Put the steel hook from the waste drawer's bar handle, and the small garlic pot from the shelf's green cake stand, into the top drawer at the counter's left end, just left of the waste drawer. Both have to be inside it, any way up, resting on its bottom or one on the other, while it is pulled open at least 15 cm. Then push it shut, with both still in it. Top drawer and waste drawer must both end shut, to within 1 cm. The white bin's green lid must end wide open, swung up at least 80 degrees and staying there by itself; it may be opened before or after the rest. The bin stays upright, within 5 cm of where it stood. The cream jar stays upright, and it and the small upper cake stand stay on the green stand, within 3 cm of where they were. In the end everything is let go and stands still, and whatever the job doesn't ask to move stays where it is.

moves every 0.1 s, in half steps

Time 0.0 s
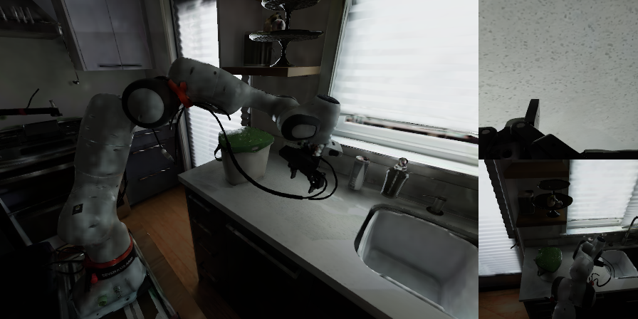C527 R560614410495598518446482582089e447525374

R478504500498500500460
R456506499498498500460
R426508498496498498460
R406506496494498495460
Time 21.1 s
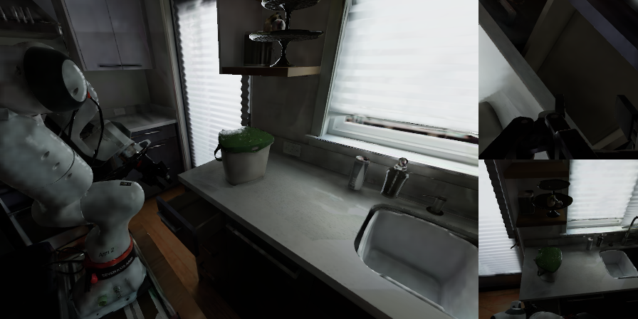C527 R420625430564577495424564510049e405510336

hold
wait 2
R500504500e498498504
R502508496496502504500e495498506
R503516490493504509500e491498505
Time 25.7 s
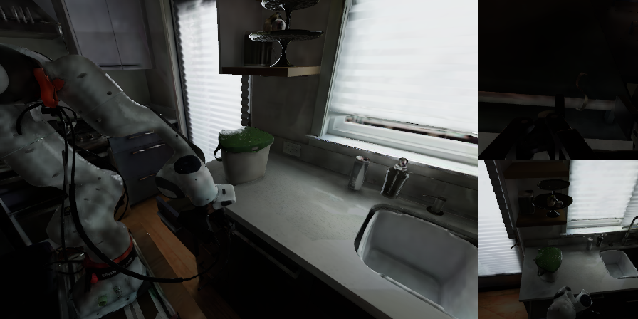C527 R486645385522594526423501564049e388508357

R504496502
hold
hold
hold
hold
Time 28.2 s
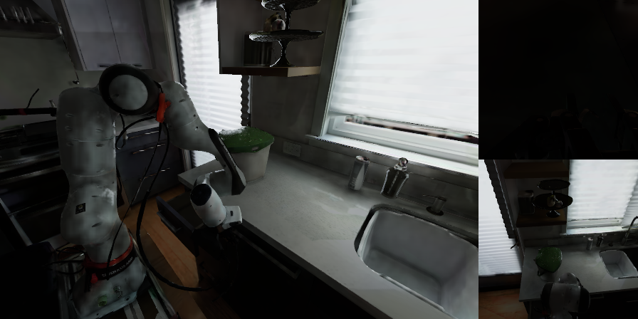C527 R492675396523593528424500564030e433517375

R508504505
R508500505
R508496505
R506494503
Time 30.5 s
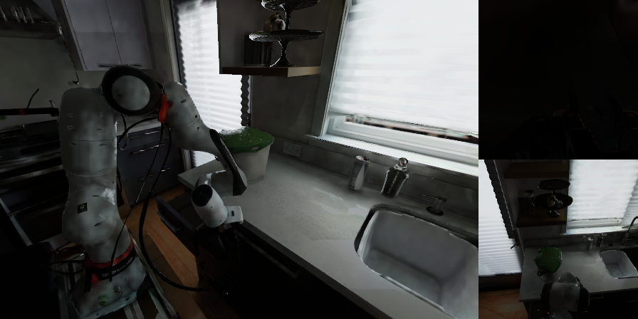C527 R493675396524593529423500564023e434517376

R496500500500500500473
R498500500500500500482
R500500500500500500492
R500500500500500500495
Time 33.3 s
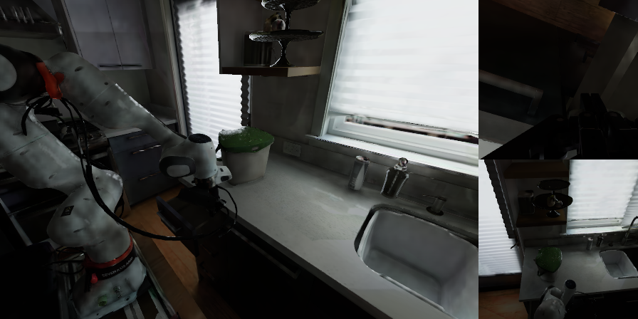C527 R471642403503599511408498539005e380510360

R439488528484498498496
R444496538488496501496
R441500548488496501496
R431502561488494503496
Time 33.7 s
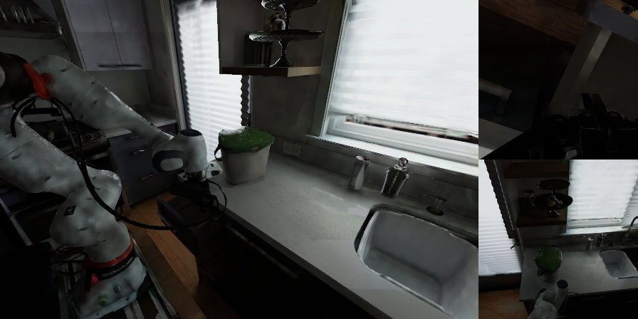C527 R461642407502600506407499536005e373512358

R442500554490496501496
R446516556492498501496
R448532557494498501496
R441548562494498503496
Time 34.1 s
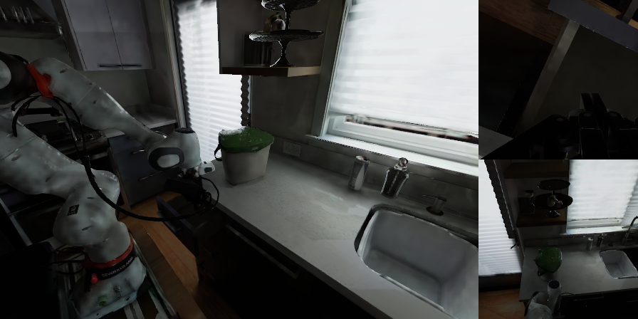C527 R453644413501600501406501533005e372512358

R454544553e541488531
R467562549e569482546
R477578544
R484596540
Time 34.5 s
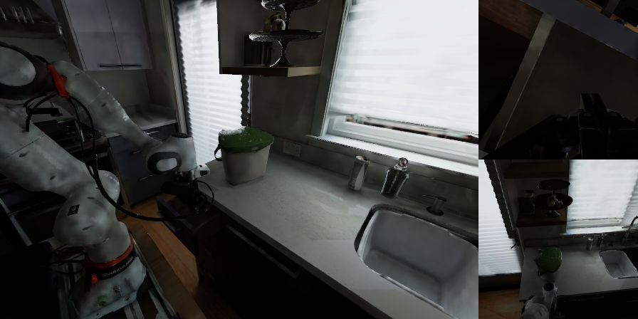C527 R448652416502600499405502532005e377511362

R486580537
R486582537504504504496
R488576539504502504496
R490574539
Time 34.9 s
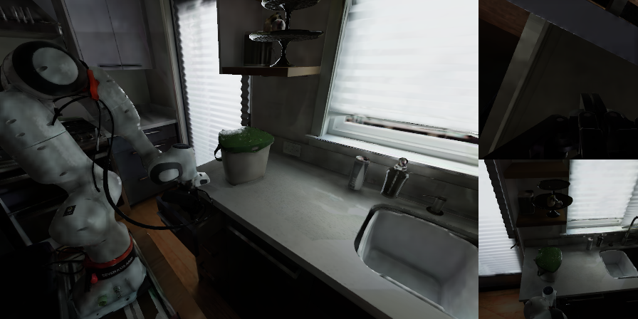C527 R447662417502600498405502532005e390509370

R488558539
R488552541508502505496
R487544543508502503496
R489538543508502503496
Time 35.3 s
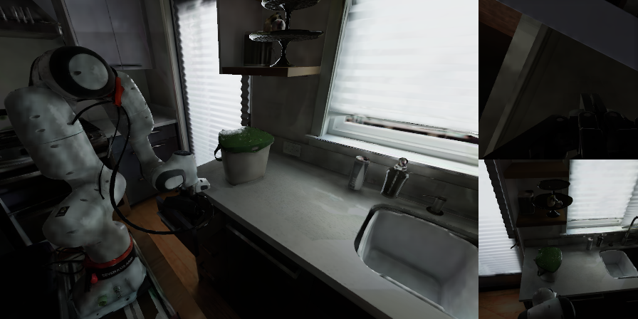C527 R447669416502600496405503532005e404509373

R487534545508502503496
R487530547510504505496
R489526547512504505496
R491524545512504505496
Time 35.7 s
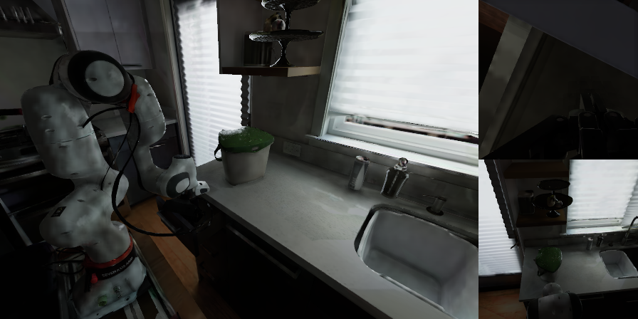C527 R447673416502600496405503532005e414510373

R491524545512504505496
R489522545510502505496
R489516545508502505496
R489510543508502503496
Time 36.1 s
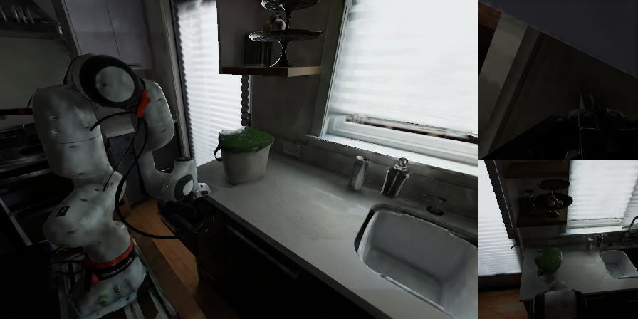C527 R447675417501600497406502533005e421512373

R492506541508502503496
R492504537508500503496
R492504535508500503496
R493504531506500503496
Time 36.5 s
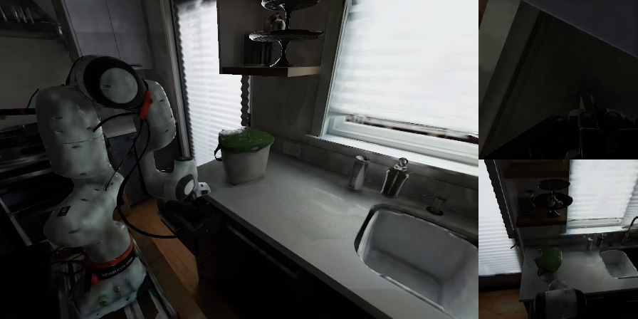C527 R446675419501600499405501533005e422512373

R493504523
R497504514
R500502504
hold
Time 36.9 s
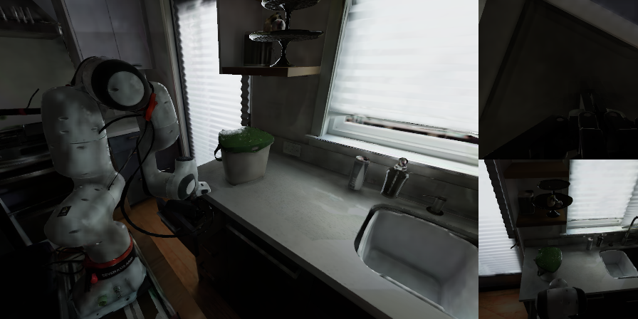C527 R445676422499600500406499533005e425513374

R502500496
R502498496
R502498496
hold
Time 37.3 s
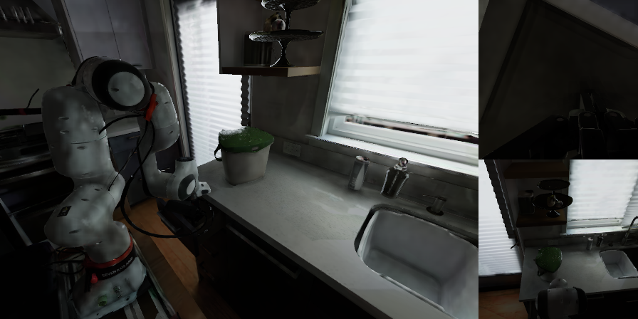C527 R446676422499600500406499533005e425513374

hold
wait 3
R500498498500500498540
R500498498500500498540
R500498498500500498540
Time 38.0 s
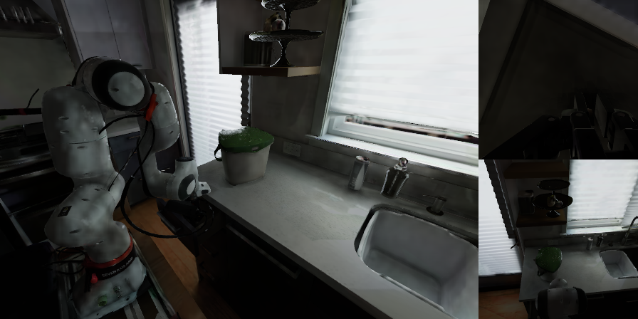C527 R446676422499600500406499533020e425513374

R500498498500502498537
R500498498500502498529
R500498498500500500520
R498498498500500500511
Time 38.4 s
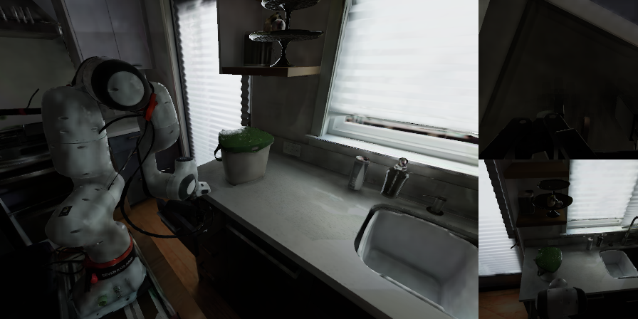C527 R446676422500600500406500533052e425513374

hold
hold
hold
hold
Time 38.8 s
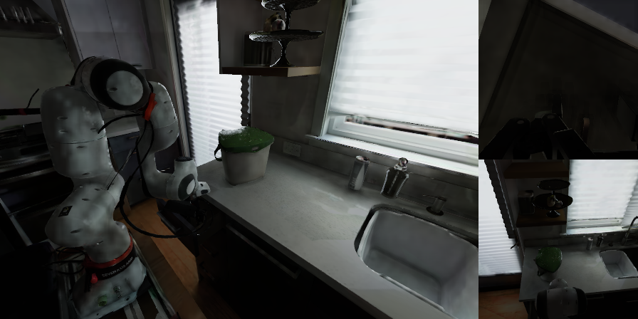C527 R446676422500600500406500533053e424513374

hold
hold
hold
hold
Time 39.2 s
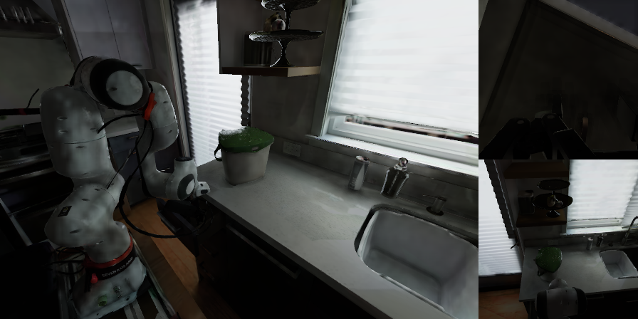C527 R445676422500600500406500534053e423513374

R502472498
R502444500
R502402498e262470490
R503366488496496496500e200478464
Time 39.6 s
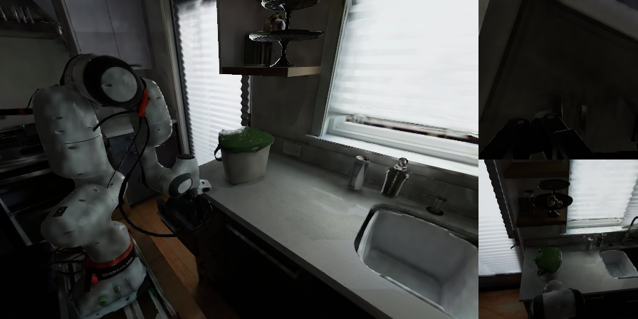C527 R447673423498600502406498535053e416511373

R498338484494484495500e169492436
R489352493498482496500e205500434
R481332510502470496500e212520409
R480332518507460495500
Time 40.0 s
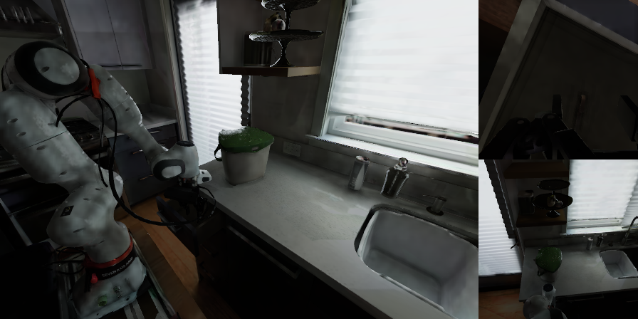C527 R447657420498600499404499528053e386510368

R489342513503456494500
R489368507502460498500
R489392507502466502500
R489420505500472504500
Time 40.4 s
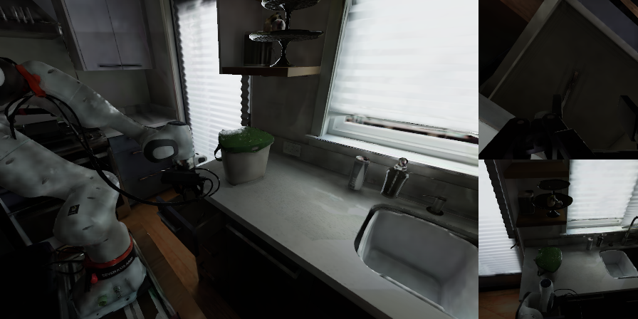C527 R447638421502600501401502510053e363516357

R490440503497478506500
R492460503495486506500
R492474503495490506500
R492484503495494506500
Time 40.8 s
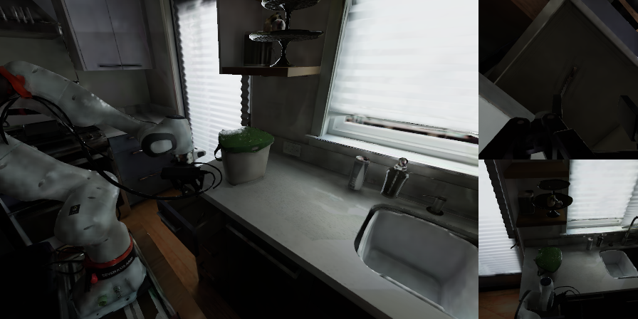C527 R447634421503600502400503504053e359518354

R492488503495496506500
R491488505495496506500
R491488505495496506500
R491490505497498506500
